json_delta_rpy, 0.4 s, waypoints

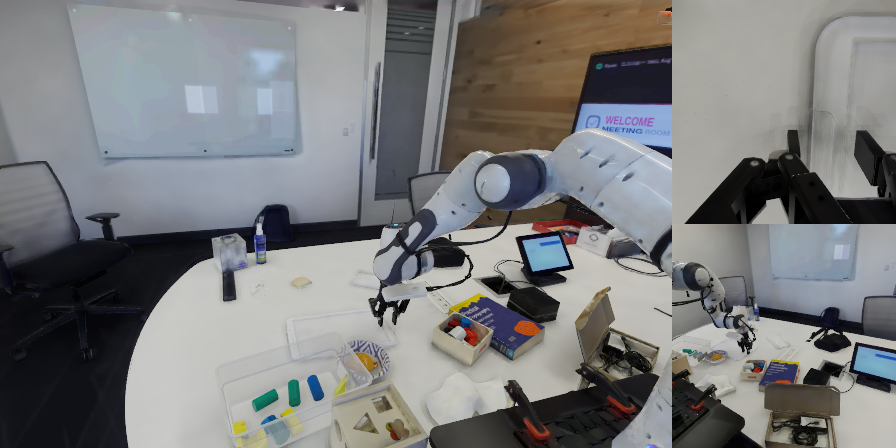R 651 148 29, -3 -1 -100, 5 100 -1, 46. Camera -165 592 720, 89 -28 -36, -28 -96 3

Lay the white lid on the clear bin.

{"arm": {"position": {"x": 8.0, "y": 2.4, "z": -11.9}, "rotation": {"roll": 0.5, "pitch": -1.7, "yaw": 0.0}}}
